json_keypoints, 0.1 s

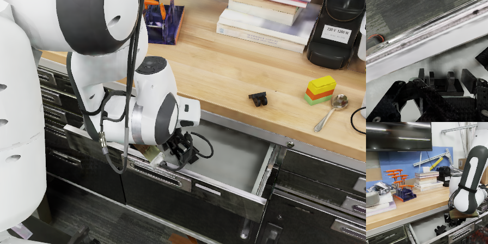R 506 67 217, 14 -5 -99, 36 93 0, 60. Camera -32 -257 1012, 60 33 -73, 48 -88 0
{"arm": {"points": [489.4, 73.9, 335.3, 492.1, 30.1, 216.6, 520.9, 104.8, 216.7]}}

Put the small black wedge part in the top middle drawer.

{"arm": {"points": [479.4, 68.0, 381.7, 482.6, 29.2, 261.3, 509.8, 105.0, 264.5]}}
